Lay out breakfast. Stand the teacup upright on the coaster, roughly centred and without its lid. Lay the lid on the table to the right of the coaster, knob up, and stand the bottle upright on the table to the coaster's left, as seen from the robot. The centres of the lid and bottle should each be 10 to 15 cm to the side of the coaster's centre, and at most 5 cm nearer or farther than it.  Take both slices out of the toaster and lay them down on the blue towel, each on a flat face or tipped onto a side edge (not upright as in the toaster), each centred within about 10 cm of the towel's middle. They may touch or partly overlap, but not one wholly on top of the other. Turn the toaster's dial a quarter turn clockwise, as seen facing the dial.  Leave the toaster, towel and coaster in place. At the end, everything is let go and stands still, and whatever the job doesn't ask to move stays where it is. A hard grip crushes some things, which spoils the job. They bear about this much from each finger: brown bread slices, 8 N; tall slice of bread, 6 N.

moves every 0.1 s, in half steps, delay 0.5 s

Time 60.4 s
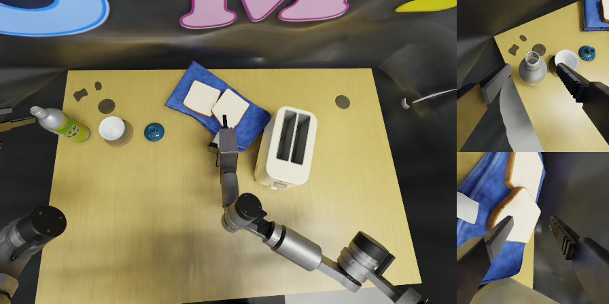C576 R507657313495540591497408540043e576625213 L382629302523581555592500461056e410609232

R505508482493510510500e494502492
R508516464491518518500e489502483
R513522449487524525500e489504477
R518528433484532533500e488506469
R520530421482538537500e484504465
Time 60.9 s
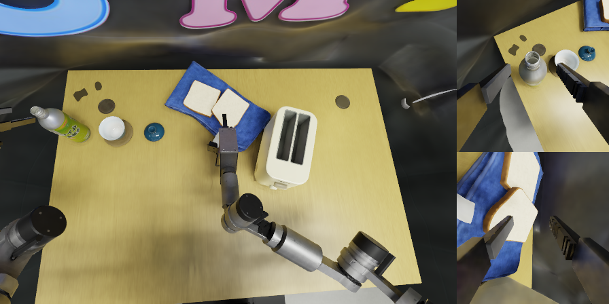C576 R507656313495540591498409540043e575625213 L382629302523581555592500461056e410609232

R521530411482542537500e484504463
R523528403482546539500e482502461
R523524399482546537500e482502459
R523522397482546533500e482500461
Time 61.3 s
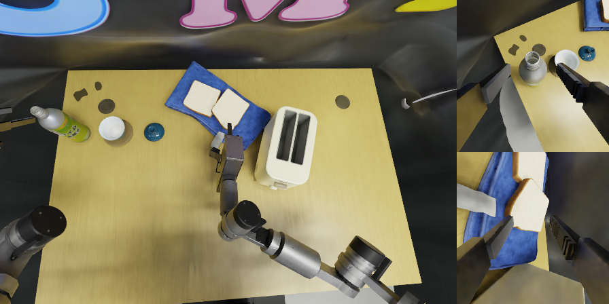C576 R511661303503549587523415547043e574625209 L382629302523581555592500461056e410609232

R521518401484546529500e482496465
R519512411487542525500e484496469
R516508425491534520500e487496473
R511504445493526514500e491498479
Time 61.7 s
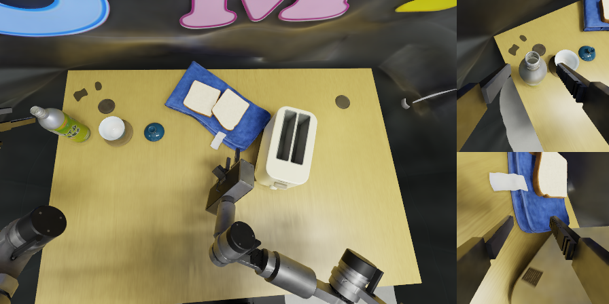C576 R516667283515562577561433543043e570626201 L382629302523581555592500461056e410609232

R506502466496514508500e493496490
R501500488e498498496
hold
hold
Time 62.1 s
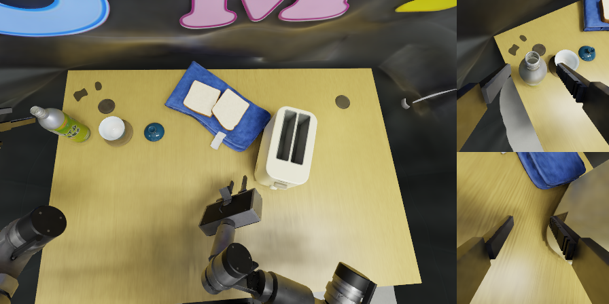C576 R521670264524573564583450525043e567626195 L382629302523581555592500461056e410609232

hold
hold
R518506497502508496500e498498496
R559518491507526488500e499500488
